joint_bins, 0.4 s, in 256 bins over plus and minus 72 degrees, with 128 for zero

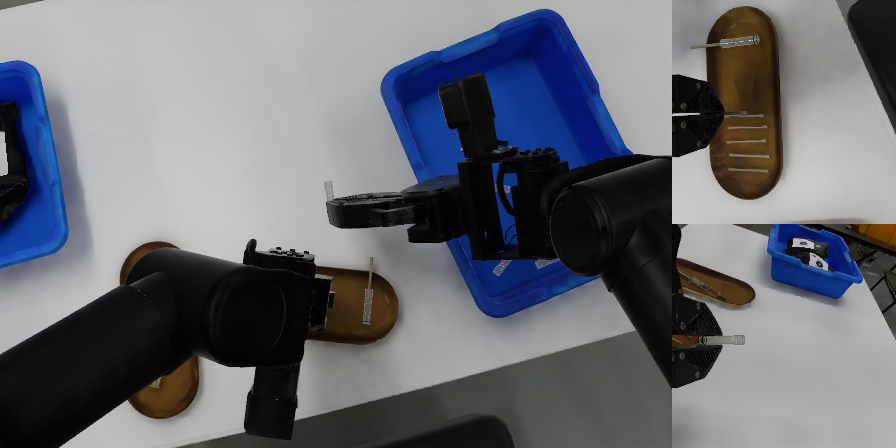R joints -16 -16 17 -73 -42 54 22, 439 -58 108, 30 70 -65, 22 -71 -67, 8. L joints -58 14 -102 -68 -68 -31 -43, 374 5 58, 18 -9 -98, 40 92 -1, 2. Camera 255 -4 1021, 18 -5 -98, -25 -97 0

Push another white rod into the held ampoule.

128 128 128 128 128 128 128 0 123 139 140 126 123 143 154 0
